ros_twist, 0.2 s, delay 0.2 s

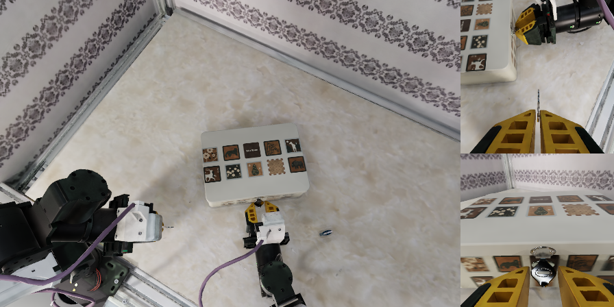R 302 6 60, 80 58 -18, 59 -81 0, 23. L 149 161 169, 37 -61 -70, -86 -51 -1, 1. Camera 164 12 752, 30 16 -94, 49 -87 1

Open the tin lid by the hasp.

right_twist: {linear: {x: -0.013, y: 0.000, z: -0.003}, angular: {x: -0.39, y: 0.57, z: 0.00}}
right_gripper: {position: 0.020}
left_twist: {linear: {x: 0.000, y: 0.000, z: 0.000}, angular: {x: 0.00, y: 0.00, z: 0.00}}
left_gripper: {position: 0.000}
